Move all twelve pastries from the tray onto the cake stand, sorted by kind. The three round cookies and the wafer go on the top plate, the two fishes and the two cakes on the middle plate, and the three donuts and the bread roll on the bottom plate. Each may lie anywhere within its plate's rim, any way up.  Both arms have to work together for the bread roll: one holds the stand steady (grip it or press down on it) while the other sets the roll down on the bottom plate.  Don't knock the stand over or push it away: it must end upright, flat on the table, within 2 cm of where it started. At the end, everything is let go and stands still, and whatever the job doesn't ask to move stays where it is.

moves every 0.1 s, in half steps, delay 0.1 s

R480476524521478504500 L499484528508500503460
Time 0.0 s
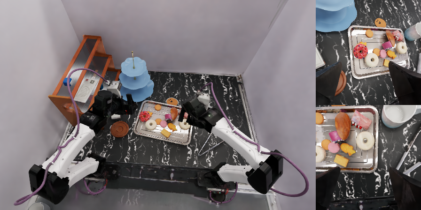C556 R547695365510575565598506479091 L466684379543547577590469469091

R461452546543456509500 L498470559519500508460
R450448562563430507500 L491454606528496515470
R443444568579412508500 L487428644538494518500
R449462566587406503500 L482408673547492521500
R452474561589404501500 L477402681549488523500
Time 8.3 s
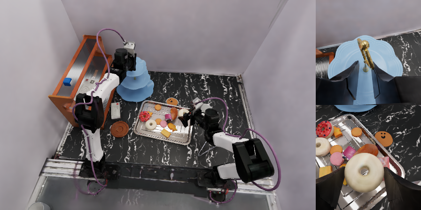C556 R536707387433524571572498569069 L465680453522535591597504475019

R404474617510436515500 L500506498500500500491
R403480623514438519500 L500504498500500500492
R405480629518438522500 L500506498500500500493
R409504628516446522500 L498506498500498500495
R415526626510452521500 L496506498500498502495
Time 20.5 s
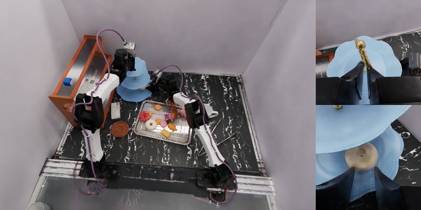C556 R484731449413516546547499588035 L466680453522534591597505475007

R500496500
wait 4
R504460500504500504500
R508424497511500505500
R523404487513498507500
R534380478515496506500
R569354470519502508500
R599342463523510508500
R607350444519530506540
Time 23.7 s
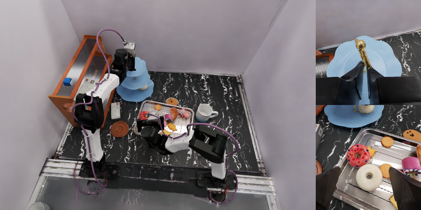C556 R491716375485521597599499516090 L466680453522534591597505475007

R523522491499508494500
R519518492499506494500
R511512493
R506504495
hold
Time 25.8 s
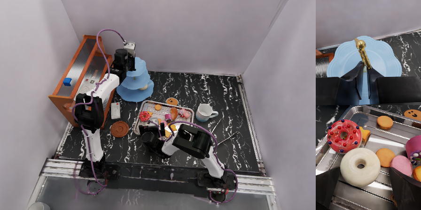C556 R494736376491524597599492511090 L466680453522534591597505475007

R482482518503496510495
R482480518503496510490
R484482518503498510490
R486482516503498508490
R485486512503498506490
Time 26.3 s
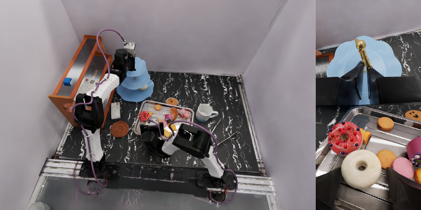C556 R493735377490523597599496511076 L466680453522534591597505475007

R490492505502498502490
R496496502500498500490
R500500500500500498490
R500500500500500498495
R502500500500500498495
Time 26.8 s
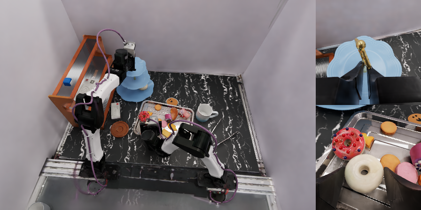C556 R492734378488522597599497513069 L466680453522534591597505475007

R504482498500500496495
R508466497497500494505
R508444497497500494500
R508422497497500494500
R502416500500500500500
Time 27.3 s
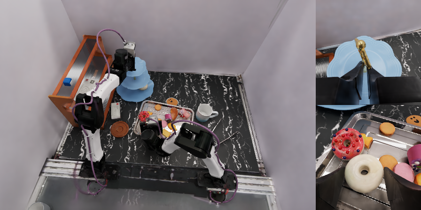C556 R492729378489523597599495513069 L466680453522534591597505475007

R496426502502502504500
R500456500
R504482500
R508490497
R506486497
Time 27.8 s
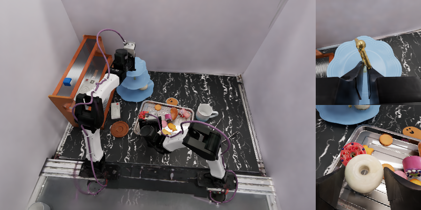C556 R491722378488522597599496513069 L466680453522534591597505475007

R506486497
R506484497
R504484498
R504484500
R502490500
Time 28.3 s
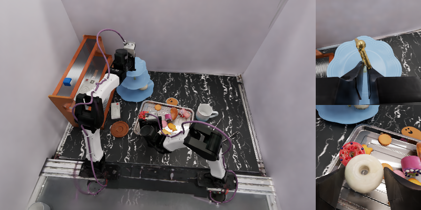C556 R492720378488522597599496513069 L466680453522534591597505475007

hold
hold
hold
hold
hold
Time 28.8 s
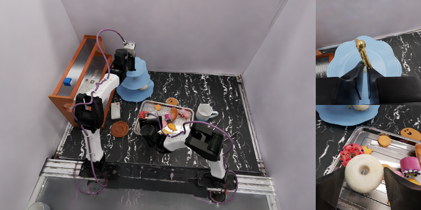C556 R492720378489522597599496512069 L466680453522534591597505475007

hold
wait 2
R483464506503484506500
R463428512505468510500
R450410536513444513500
R444404556520424516500
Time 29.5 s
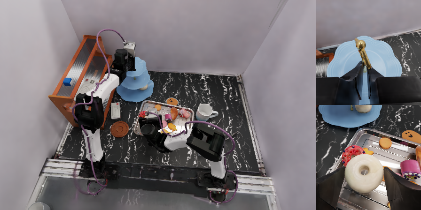C556 R490714380481521596598498520069 L466680453522534591597505475007

R456458577519414508500
R467518582516408498500
R478550579513412493500
R480570575509416491500
R478554575508426497500
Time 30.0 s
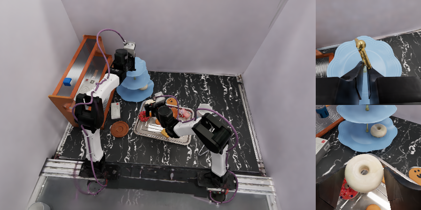C556 R492713399451515586587500549069 L466680453522534591597505475007

R473522583511436505500
R466502580513454509500
R466508572513468507500
R461512546511478505500
R461514530508484503500
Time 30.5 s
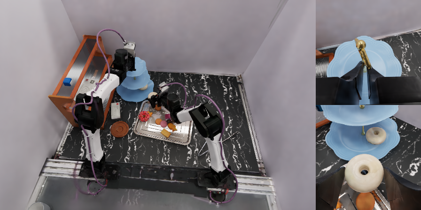C556 R494719419435514575576500566069 L466680453523534591597505475007

R469510509506486501500
R478504500506488499500
R483504494506488499500
R485506492504488500500
R485506492504488500500
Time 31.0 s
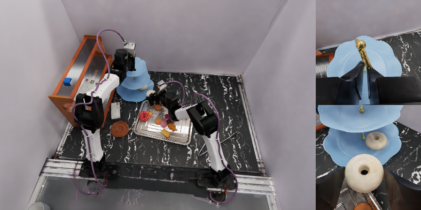C556 R491720423434512574574500567069 L466680453523534591597505475007

R485506492504490500500
R487506493504492500500
R492504497504494500500
R492496497504496502500
R494490499
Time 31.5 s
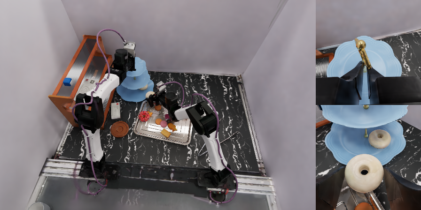C556 R490722422431513571571499570069 L466680453523534591597505475007

R496488500
R498492500
hold
hold
hold
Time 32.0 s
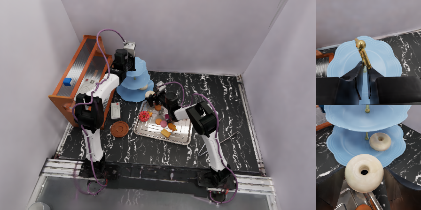C556 R490721422430510571571498570069 L466680453523534591597505475007

hold
R487514513496502496500
R473524529491502495500
R459530545491502495500
R453544547489502493500
R460550539489502493500
R467550532491502493500
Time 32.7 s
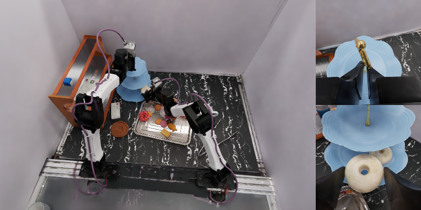C556 R481720430429507570570498571069 L466680453523534591597505475007

R480544522491504495500
R488538517493504495500
R495536511493504495500
R499536508493504495500
R502534504493504495514
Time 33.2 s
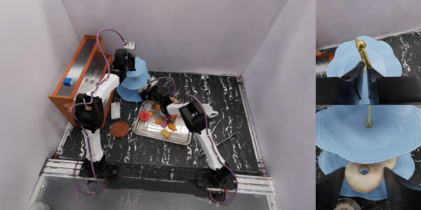C556 R477723433428507569570498572069 L466680453523534591597505475007

R502530502493504495510
R504524500493504495508
R504522500493504495500
R504524500493504495500
R504522502493504495500
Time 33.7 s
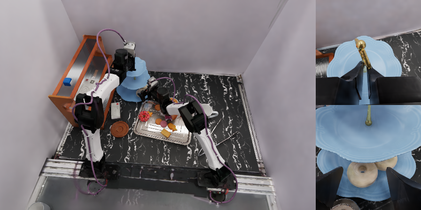C556 R477724434429507570570498572080 L466680453523534591597505475007

R504522500493504495500
R502520500494502497500
R502516500
R502510500
hold
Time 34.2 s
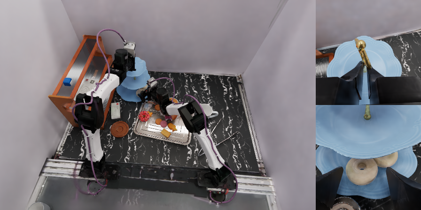C556 R478727434430511570571498571080 L466680453523534591597505475007

R500496500
R500494500
R500494502
R500494502
R500494500
R500494500
R500494500
R500494500
R500494500
R508460499506504503500
R514424500511506507500
R544420493509524505500
R571418486507542505500
R584438479502570502500
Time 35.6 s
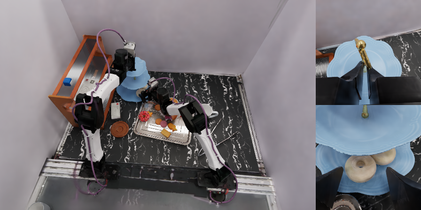C556 R480725433433512573574498568080 L466680453523534591597505475007

R580464475496592498500
R554518464489606489495
R539566452480610480495
R517572452478608478490
R502562462484606478490
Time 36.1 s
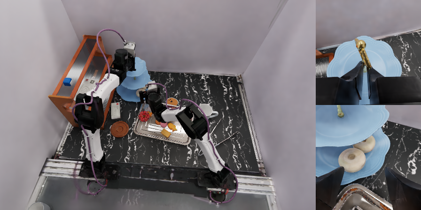C556 R484722427475516595596495526075 L466680453523534591597505475007

R493552475486586483490
R492546479489566487490
R502542486491546491490
R508536495493534495490
R512534497495524494490
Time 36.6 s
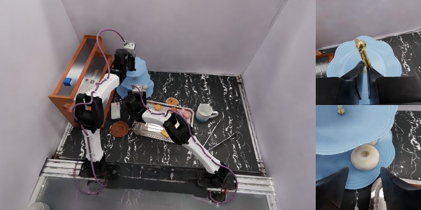C556 R473725426513519597599497487055 L466680453523534591597505475007

R508530497495518494490
R505528493495512494490
R501526494498508496494
R505524491497506494500
R509522491497506494500
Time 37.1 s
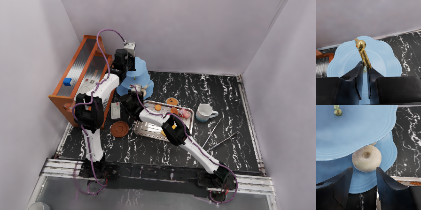C556 R472726427518519596598499482042 L466680453523534591597505475007

R511520491497506494500
R509518491497506494500
R509518491497506492500
R509518491497506492500
R509518491497504494500
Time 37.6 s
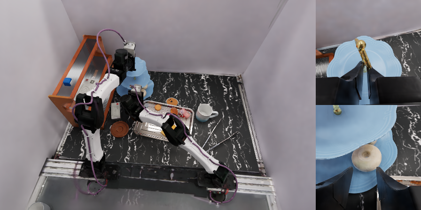C556 R472727427519519596598499481042 L466680453523534591597505475007

R507514493497502494500
R506510497
R506508497
R506508499
R504508500
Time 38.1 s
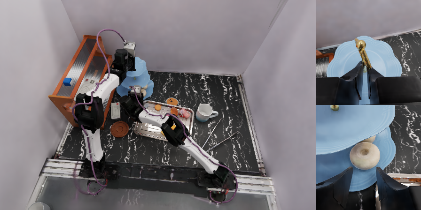C556 R473728427521519596598497480042 L466680453523534591597505475007

R504508500
R504506500
R502504500
hold
R498494502
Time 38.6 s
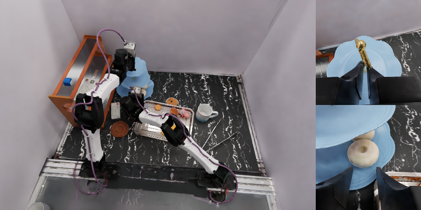C556 R473730426521520596598495480042 L466680453523534591597505475007

R498494502
R498494502
R498494502
R498494502
R488460517509490511500
R476426535518480518500
R478422541522468518500
R480410542524456518500
R495410543524450516500
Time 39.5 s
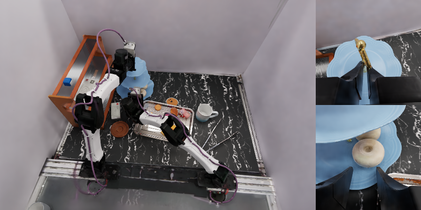C556 R471731427512518597599497488042 L466680453523534591597505475007

R501408544524446514500
R500414540523444512500
R495424533521440510500
R493432527519438508500
R493436525517436508500
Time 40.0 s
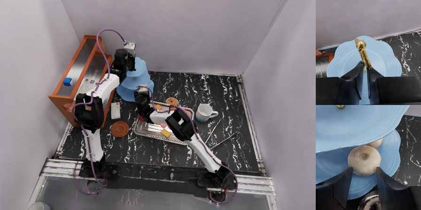C556 R476730432486516598599497515042 L466680453523534591597505475007

R493436525517436508500
R495434525515436508500
R494458523511436507500
R494482517506434503500
R494486517504434504500
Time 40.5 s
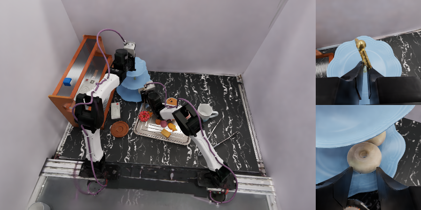C556 R481732437454517587588498547042 L466680453523534591597505474007

R494490515504434504500
R494490519502438504500
R494492523502440504500
R497492525502450502500
R498492522502456502500
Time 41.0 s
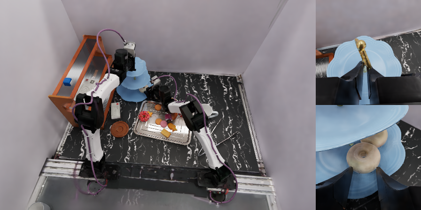C556 R484732442430516570571501571042 L466680453523534591597505474007

R500488522506468501500
R501482526508478503500
R500482516508484503500
R497484510506488501500
R496486504506490501500
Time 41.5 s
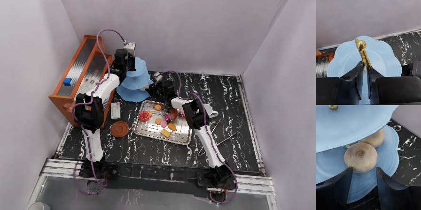C556 R485731446423514563564500577042 L466680453523534591597505474007

R496486504506492501500
R496486504506492501500
R498486504506494501500
R498488504504494502500
R502492504
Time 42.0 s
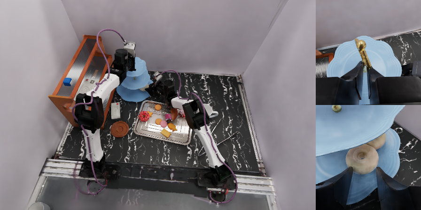C556 R484730446422513561561499579042 L466680453523534591597505474007

R502496504
hold
hold
hold
hold
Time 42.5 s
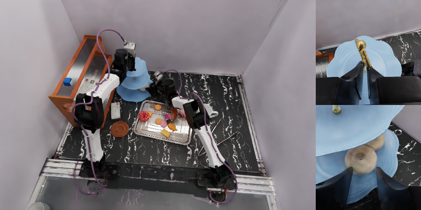C556 R485730447421512560560499580042 L466680453523534591597505474007

hold
hold
R502462496506500501500 L500500500500500500523
R505426493511500505500 L500500500500500500523
R520406482511498505500 L500492502502500500518
R533388468513498507500 L501444512518500498500
